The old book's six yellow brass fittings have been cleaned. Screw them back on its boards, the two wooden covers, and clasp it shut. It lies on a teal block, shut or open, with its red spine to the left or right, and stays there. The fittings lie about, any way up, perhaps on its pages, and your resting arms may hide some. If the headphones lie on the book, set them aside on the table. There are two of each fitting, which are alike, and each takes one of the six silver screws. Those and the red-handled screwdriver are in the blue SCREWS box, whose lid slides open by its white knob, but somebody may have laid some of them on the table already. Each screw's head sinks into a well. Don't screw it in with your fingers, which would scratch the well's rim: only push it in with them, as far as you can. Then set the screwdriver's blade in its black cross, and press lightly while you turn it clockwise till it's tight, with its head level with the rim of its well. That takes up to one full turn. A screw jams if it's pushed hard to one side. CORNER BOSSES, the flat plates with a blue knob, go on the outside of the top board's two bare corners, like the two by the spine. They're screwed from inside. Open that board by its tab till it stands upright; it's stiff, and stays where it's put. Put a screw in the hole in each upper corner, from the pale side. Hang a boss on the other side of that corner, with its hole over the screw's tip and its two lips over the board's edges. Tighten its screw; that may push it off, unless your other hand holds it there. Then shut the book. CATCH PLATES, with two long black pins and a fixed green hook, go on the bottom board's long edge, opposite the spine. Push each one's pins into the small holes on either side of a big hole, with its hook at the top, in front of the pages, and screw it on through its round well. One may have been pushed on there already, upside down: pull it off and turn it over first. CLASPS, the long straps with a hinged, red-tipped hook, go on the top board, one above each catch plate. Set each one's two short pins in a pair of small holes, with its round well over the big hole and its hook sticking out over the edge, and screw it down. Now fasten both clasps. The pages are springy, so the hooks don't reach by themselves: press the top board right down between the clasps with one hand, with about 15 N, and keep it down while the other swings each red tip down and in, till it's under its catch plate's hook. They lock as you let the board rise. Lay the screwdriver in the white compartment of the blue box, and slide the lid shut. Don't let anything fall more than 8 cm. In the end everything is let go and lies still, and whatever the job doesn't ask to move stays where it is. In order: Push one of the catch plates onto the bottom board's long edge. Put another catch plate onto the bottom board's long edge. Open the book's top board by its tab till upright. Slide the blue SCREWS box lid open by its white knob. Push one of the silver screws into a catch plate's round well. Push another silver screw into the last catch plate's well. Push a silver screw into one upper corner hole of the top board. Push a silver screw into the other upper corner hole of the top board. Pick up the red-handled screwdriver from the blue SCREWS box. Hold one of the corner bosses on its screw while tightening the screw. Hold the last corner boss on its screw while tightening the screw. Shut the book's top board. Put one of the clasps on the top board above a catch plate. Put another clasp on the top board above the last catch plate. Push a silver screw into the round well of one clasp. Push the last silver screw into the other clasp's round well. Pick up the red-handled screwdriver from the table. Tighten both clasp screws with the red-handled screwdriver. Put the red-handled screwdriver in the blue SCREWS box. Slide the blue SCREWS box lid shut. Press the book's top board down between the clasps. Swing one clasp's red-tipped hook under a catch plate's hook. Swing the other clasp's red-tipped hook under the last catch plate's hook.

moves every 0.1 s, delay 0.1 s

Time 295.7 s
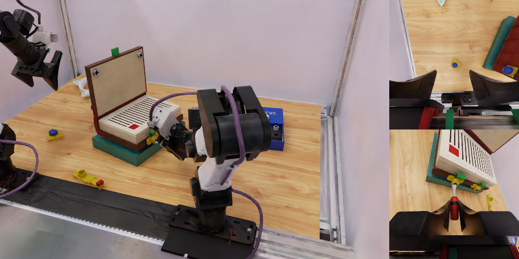C531 R480640459435534567547448571021 L381612504518582555595500469089

R499499502
R499498502
hold
hold
hold
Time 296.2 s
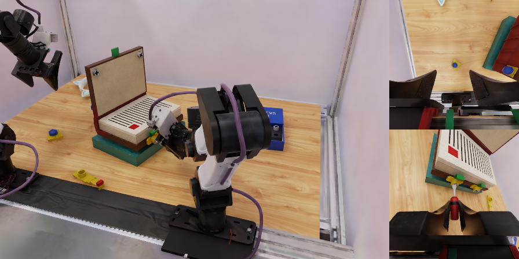C531 R480639460435534568547448571021 L381612504518582555595500469089

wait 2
R504505494498500500490
R507509490497499499490
R509510488497499499490
R505508491497499498490
R501506494497499498490
R498508494495500497490
